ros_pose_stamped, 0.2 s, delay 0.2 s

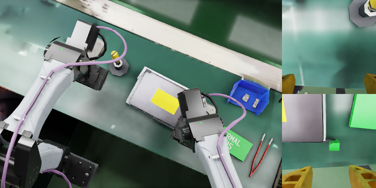R 212 -87 92, 5 1 -100, -6 -100 -2, 40. L 263 258 116, 15 9 -98, -1 -100 -9, 80. Camera 57 -7 1064, 22 9 -97, 39 -92 0
right_pose: {position: {x: 0.2124, y: -0.0870, z: 0.0923}, orientation: {x: -0.999, y: 0.031, z: -0.025, w: 0.007}}
right_gripper: {position: 0.0396}
left_pose: {position: {x: 0.2625, y: 0.2581, z: 0.1157}, orientation: {x: -0.996, y: 0.009, z: -0.076, w: 0.045}}
left_gripper: {position: 0.0798}

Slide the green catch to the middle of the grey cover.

right_pose: {position: {x: 0.2183, y: -0.0862, z: 0.0809}, orientation: {x: -0.998, y: 0.041, z: -0.038, w: 0.000}}
right_gripper: {position: 0.0395}
left_pose: {position: {x: 0.2368, y: 0.2490, z: 0.1070}, orientation: {x: -0.999, y: 0.038, z: -0.016, w: 0.011}}
left_gripper: {position: 0.0804}
